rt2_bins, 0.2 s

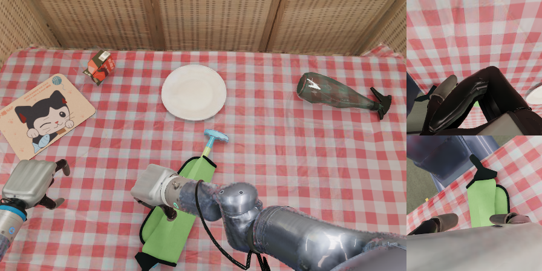R 330 67 169, -50 -7 -86, 46 82 -34, 44, tips -7 90 120, -20 127 144, -26 79 95, -37 81 73, -56 79 71. L 383 309 136, 3 -42 -91, 100 -5 5, 53, tips 16 85 125, 31 131 140, 29 79 81, 42 79 67, 57 78 57. Camera 248 -13 861, 36 -1 -93, 3 -100 3

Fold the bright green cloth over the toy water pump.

0 127 115 128 132 125 125 124 128 128 128 128 128 128 128 128 128 128 128 128 128 128 128 128 128 128 128 128 128 109 128 128 128 128 128 128 128 128 128 128 128 128 128 128 128
